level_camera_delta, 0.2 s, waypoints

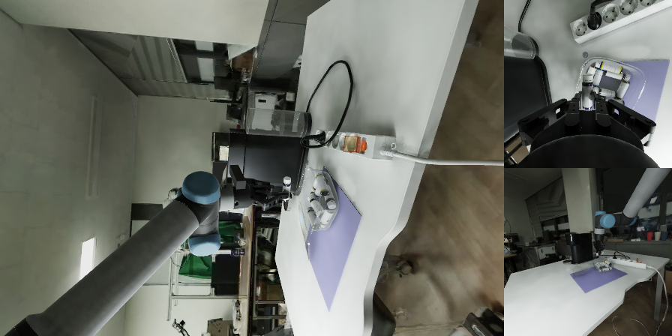R -736 178 250, -13 98 16, 60 21 -77, 22. Camera 309, -91 11 40, 12 99 0

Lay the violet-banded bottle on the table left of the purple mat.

R491499487499500500478
